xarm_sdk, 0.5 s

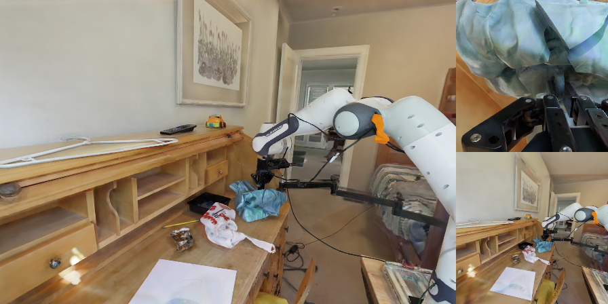R 577 -481 126, 6 -6 -100, 71 70 0, 9. Camera 403 610 550, 31 -93 -21, -95 -32 3
arm.set_servo_cartesian([577.0, -480.7, 125.7, 179.9, 5.1, 134.7])
arm.set_gripper_position(93)

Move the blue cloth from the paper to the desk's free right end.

arm.set_servo_cartesian([578.9, -481.4, 125.8, 179.9, 5.3, 134.7])
arm.set_gripper_position(494)
